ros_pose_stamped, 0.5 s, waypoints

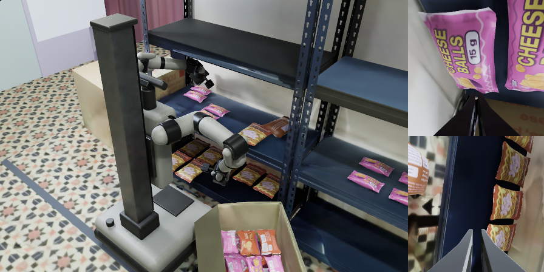R 250 -210 365, 52 37 -77, 78 17 60, 8. L 585 243 630, 31 36 -88, -95 18 -26, 3. Camera -892 -1052 1592, 63 53 -56, 65 -76 0
right_pose: {position: {x: 0.2502, y: -0.2096, z: 0.3647}, orientation: {x: 0.559, y: 0.757, z: 0.321, w: 0.105}}
right_gripper: {position: 0.0085}
left_pose: {position: {x: 0.5848, y: 0.2434, z: 0.6301}, orientation: {x: -0.641, y: 0.728, z: 0.034, w: 0.241}}
left_gripper: {position: 0.0028}

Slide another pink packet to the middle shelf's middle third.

right_gripper: {position: 0.0082}
left_pose: {position: {x: 0.5984, y: 0.2410, z: 0.6263}, orientation: {x: -0.678, y: 0.694, z: 0.048, w: 0.237}}
left_gripper: {position: 0.0034}
